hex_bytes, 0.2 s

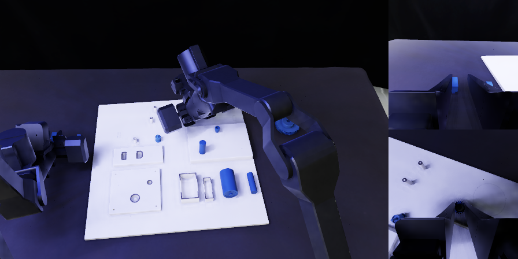R -8 683 625, -22 87 44, 89 0 45, 13. L -336 668 553, -4 33 94, 100 -1 4, 24. Camera 713, 0 76 65, 100 0 0

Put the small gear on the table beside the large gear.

86381D7387FA7FA808EB685CA4D7E274365E897A9E
